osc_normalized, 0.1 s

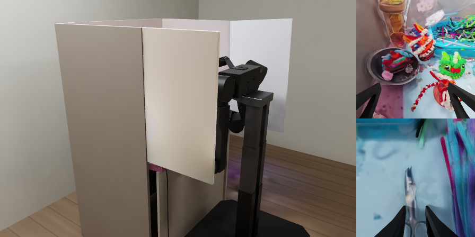R 477 -179 14, 44 -3 -90, -6 -100 0, 28. L 444 222 119, 92 -2 -38, -2 -100 1, 99. Camera -660 1460 798, 55 -76 -34, -81 -58 0

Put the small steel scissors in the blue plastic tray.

[0.000, 0.000, -0.011, 0.000, 0.000, 0.000, 0.45, 0.000, 0.000, 0.000, 0.000, 0.000, 0.000, -0.98]
